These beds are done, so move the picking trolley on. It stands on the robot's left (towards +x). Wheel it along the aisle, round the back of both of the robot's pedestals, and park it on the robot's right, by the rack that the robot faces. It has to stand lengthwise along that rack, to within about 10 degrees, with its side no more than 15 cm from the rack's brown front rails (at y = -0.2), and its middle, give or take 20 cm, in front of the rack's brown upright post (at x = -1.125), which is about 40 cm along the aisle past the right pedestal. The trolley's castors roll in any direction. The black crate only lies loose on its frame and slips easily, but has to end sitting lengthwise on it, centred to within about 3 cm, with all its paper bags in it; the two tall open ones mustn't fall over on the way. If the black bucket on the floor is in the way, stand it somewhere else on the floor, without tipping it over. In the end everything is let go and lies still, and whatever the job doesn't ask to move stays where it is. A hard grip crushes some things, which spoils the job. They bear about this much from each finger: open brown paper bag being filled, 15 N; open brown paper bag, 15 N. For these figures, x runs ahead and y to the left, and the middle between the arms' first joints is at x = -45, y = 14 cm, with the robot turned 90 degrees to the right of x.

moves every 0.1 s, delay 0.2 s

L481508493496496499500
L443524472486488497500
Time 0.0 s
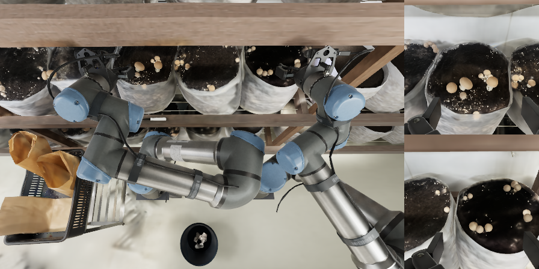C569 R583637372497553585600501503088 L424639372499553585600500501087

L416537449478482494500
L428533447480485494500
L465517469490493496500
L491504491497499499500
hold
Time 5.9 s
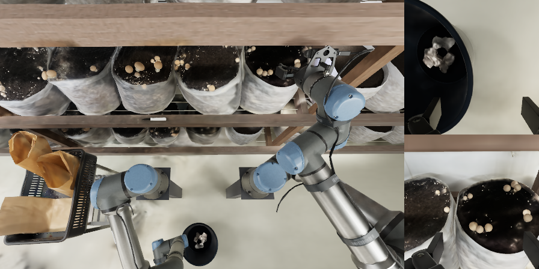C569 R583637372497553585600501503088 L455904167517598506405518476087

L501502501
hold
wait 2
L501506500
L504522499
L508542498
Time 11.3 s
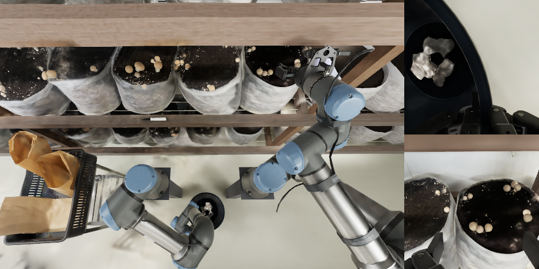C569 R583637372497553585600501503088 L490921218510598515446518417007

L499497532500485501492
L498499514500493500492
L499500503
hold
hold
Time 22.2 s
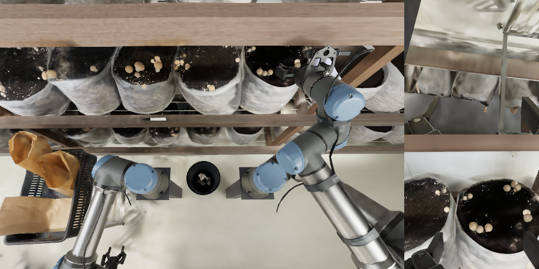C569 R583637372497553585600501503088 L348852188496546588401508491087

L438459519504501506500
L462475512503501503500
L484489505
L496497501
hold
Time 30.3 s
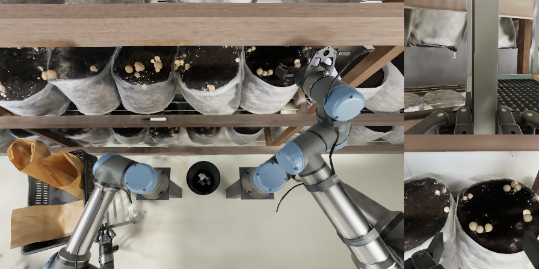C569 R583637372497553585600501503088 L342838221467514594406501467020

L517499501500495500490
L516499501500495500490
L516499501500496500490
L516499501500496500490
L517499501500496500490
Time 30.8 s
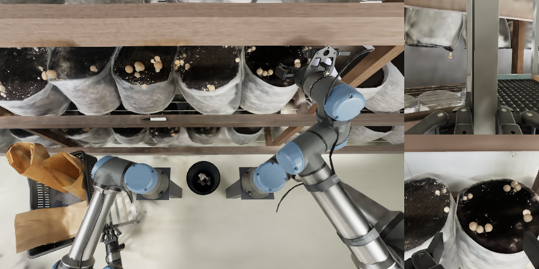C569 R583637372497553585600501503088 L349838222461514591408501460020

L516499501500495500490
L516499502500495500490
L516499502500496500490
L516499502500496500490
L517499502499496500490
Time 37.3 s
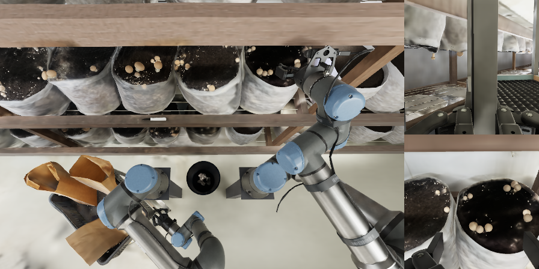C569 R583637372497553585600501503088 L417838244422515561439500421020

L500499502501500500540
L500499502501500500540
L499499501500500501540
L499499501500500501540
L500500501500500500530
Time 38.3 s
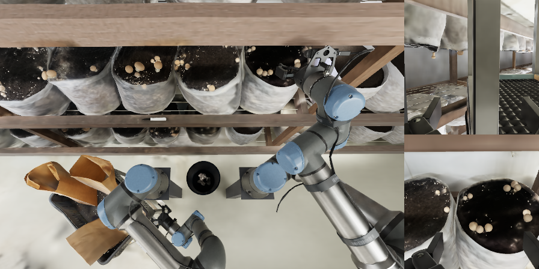C569 R583637372497553585600501503088 L417838245422514561439500421087

L502503498500502499500
L506510491499505496500
L512520479498509493500
L516528464495513490500
L515533449493517488500
L509533434491520486500
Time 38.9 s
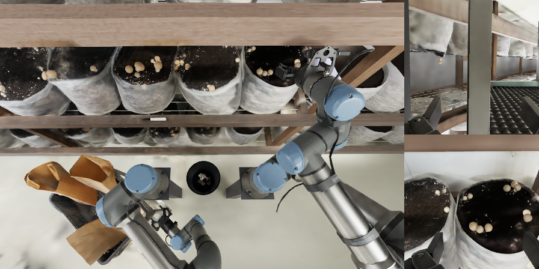C569 R583637372497553585600501503088 L420844238429521568431503427087

L497531421490522486500
L481525411488522486500
L462517406486523488500
L444507407484522489500
L427499413484521492500
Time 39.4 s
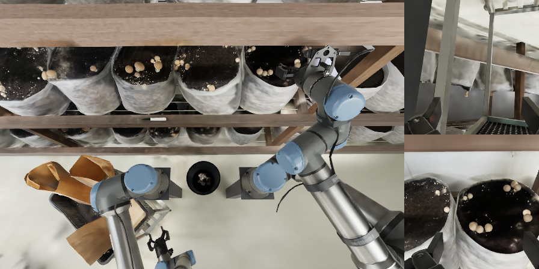C569 R583637372497553585600501503088 L417858203462545581412510453087

L416492426484519494500
L412487440486517496500
L419484456488514497500
L434485470491511499500
L457489483494507500500
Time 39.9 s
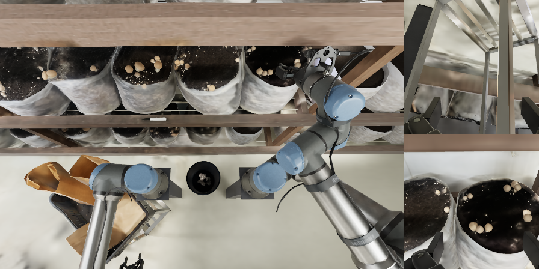C569 R583637372497553585600501503088 L381855171491566575403512478087

L480494493498503500500
L495497497
L500499498
hold
hold
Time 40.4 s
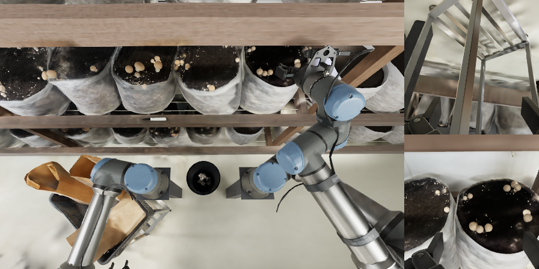C569 R583637372497553585600501503088 L371852167496569572402511484087

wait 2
L499500504501505500500
L495497514504520500500
L492492525510538501500
L489485531516551501500
L489479528519554501500
L488476521519548501500
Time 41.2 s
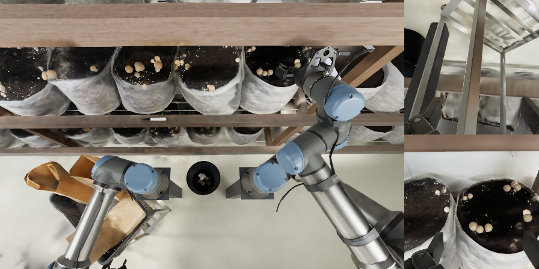C569 R583637372497553585600501503088 L368849174524561575403510523087

L491481512514533501500
L495491505507515500500
L499498502502504500500
hold
hold
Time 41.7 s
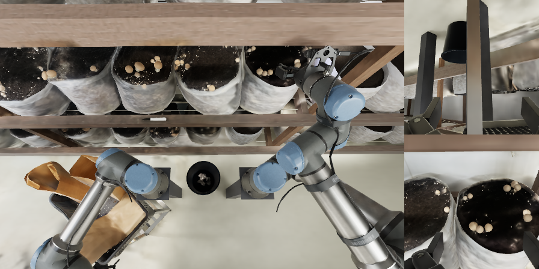C569 R583637372497553585600501503088 L365843179557548566424500565087

hold
L511509509503500497500
L533524526509500492500
L542530533511500490500
L528519522507500494500
L508505506
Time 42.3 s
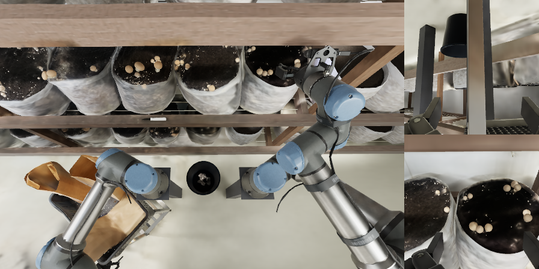C569 R583637372497553585600501503088 L374849187560538570424500565087

hold
L499499498
L499499498
L499499498
hold
hold
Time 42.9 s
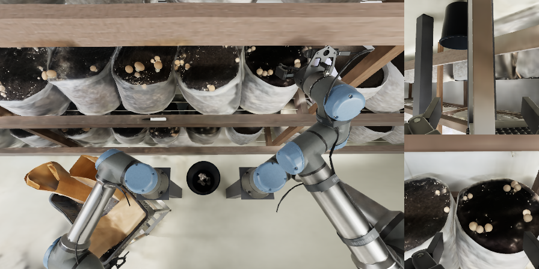C569 R583637372497553585600501503088 L376851189561536571424500565087

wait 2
L501500501500500500460
L501500502500500500460
L502500503500500500460
L502500502500500500460
L502500502500500500460
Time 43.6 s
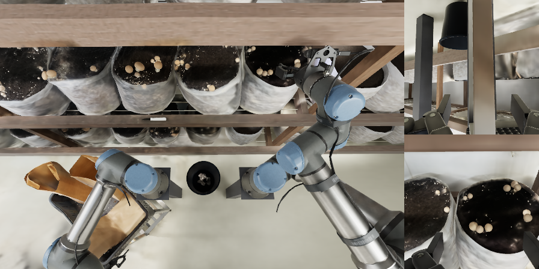C569 R583637372497553585600501503088 L376851189561536571424500565052

L501501501500500500460
L501501501500500499473
L500501501500500500476
L501501501500500500476
L501501502500500500476
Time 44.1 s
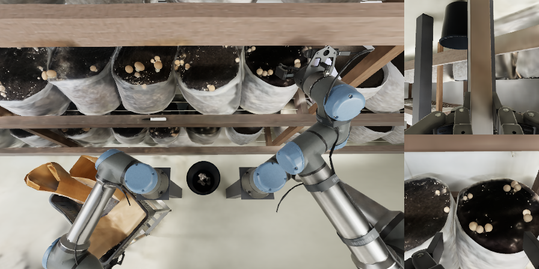C569 R583637372497553585600501503088 L377850189561536571424500565024

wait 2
R500501499 L502501500
R501502499499500500500 L503501499500499500490
R501505497498500501500 L506501498500497500490
R502508496497499501500 L508501497500495500490
R500511494496499501500 L511501495500493500490
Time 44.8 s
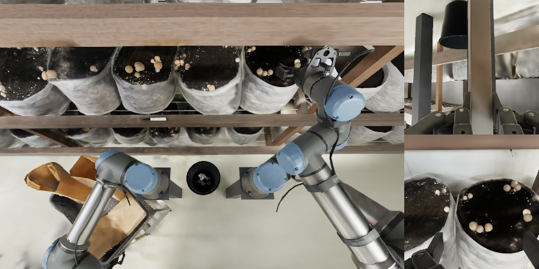C569 R584638372497555584600501503088 L378850189559536572423500563024

R501514493495499501500 L513501493500493500490
R499516492494500502500 L515500492500493500490
R500515491495500502500 L514500492499493500490
R499516492495499502500 L514500493499492500490
R499515492495499502500 L514500492499492500490
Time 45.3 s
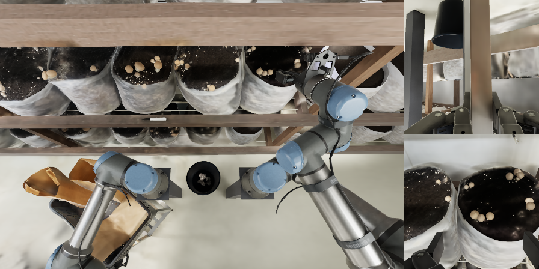C569 R584644368495561579600504503088 L384851186551536578416500555024

R500512494495499501500 L510500494500494500490
R498511494495499501500 L510500494500495500490
R497511494495499501500 L511500494500495500490
R495512493495499502500 L516500494500494499490
R495513493495499502500 L515500494500495499490
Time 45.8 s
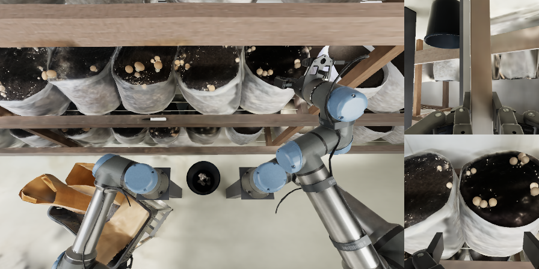C569 R583649365492566575600506505088 L389851184544536582412500547024

R495513492495499503500 L515500494500495500490
R495514492495499502500 L515500495500495500490
R494513493495499502500 L516500496500494500490
R492512494495498502500 L515500496500494500490
R491512494494498502500 L515500496500494500490
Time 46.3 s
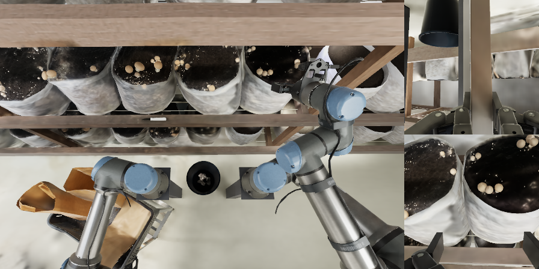C569 R580655362489572569599510506088 L397851182537535586408500539024

R491512494494498502500 L515500496500495500490
R492512494495499502500 L516500497499495500490
R491511494495498502500 L516500497499495500490
R492512493495498501500 L516500496500494500490
R491511493495498501500 L515500496500494500490
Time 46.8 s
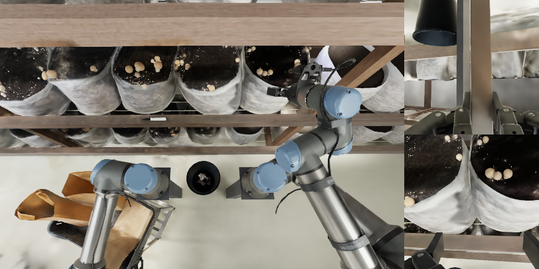C569 R577660359485576563599513507088 L403851181530536588405500532024

R491510494495498502500 L515500497500494500490
R489510494494498502500 L515500500500495500490
R489511494494498501500 L516500498500495500490
R488509494495498501500 L516500498500494500490
R489509495495498501500 L516500498500494500490
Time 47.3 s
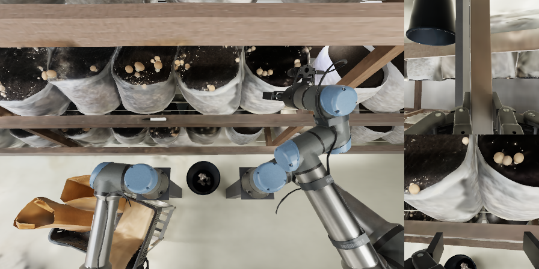C569 R573665356481581555598516509088 L410851180522536591403500524024

R489509494495497501500 L516500498500494500490
R488510494494497501500 L516500498499495499490
R488508494495498501500 L516500498499495499490
R488508494495498501500 L515500499499495500490
R487507494495497501500 L516500499500494500490
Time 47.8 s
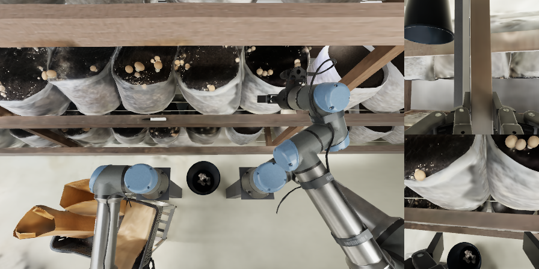C569 R567669353478585547598519512088 L418851180514536592401500515024

R487507494495497501500 L516500499500494500490
R486507494495497500500 L516500499500494500490
R487507494495497500500 L516500500500495500490
R487507494495497500500 L516500499500495500490
R487507494495497500500 L516500499500495500490
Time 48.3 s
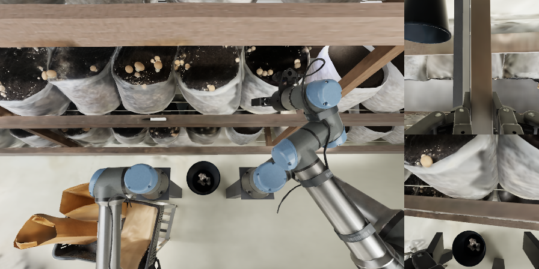C569 R561673350476589540597520515088 L425851180506536593400500506024

R487506494495497500500 L516500499500494500490
R487505493495497500500 L516500500500494500490
R486505493495497500500 L516500499500494500490
R486505493496497499500 L516500499500495499490
R486505493495497499500 L516499499500495499490
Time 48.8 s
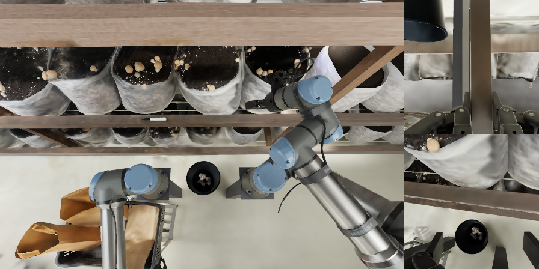C569 R556676347474591532596521517088 L432851180498535593400500498024

R486505493495497499500 L516500500500495500490
R486504493495497499500 L517500500500494500490
R486505492496497499500 L516500499500494500490
R487504492496497499500 L516500500500494500490
R487504492495496499500 L515499500500495500490
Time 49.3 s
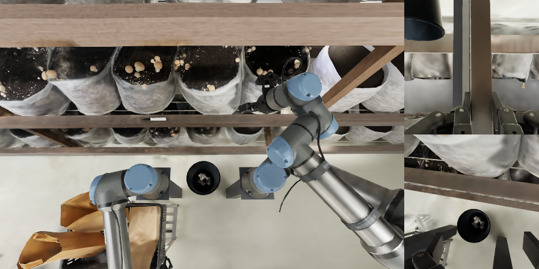C569 R550678344475594524596520520088 L439851180491535593401500490024

R487504492495496499500 L516500500500495500490
R486504491496496498500 L516500499499495500490
R486504491496497498500 L517500498500494500490
R486503491496497498500 L516500499500495500490
R486503492496497498500 L516499498500495500490
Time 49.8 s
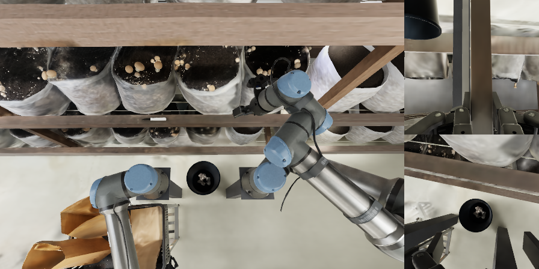C569 R544680340476596517595520524088 L446851180483536592402500482024

R486503491496496498500 L516499501500495500490
R487503492496496498500 L516499500500495500490
R487502491496496498500 L516499498500495499490
R487502490496496497500 L516499498500495499490
R500500500500500500500 L500500500500500500490
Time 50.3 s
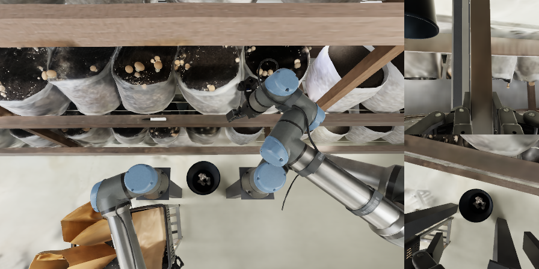C569 R539682336478597509594518528088 L453851180476536590403500475024

R500500500500500500500 L500500500
R502500501 L483500501
R496501497 L487500502
L491500501
L495500500
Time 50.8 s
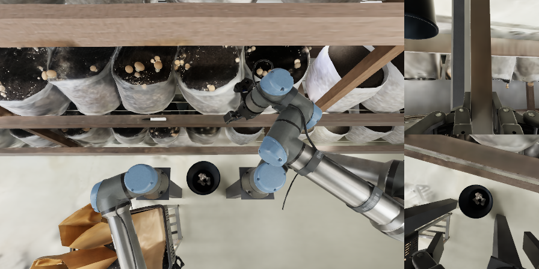C569 R537682335479598508594517529088 L451851180477536590403500475024

hold
hold
R498499500 L502500499
R497499499 L504500499500499499490
R495500497499499499500 L507500499500497499490
R494501495498498498500 L509500499500496500490
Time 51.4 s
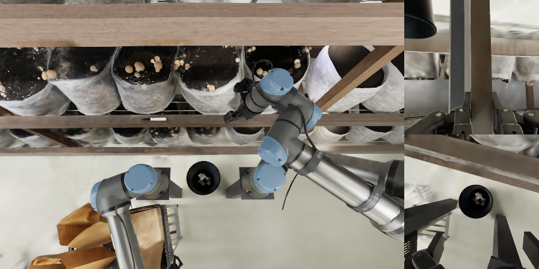C569 R537682335479598508594518529088 L450851180476536590403500475024

R491502492497497497500 L512500499500495500490
R489502489497496497500 L514500499500495500490
R488502488497496497500 L515500500501495500490
R488502488497496497500 L515500500501495500490
R488502489497497497500 L515500500500495500490
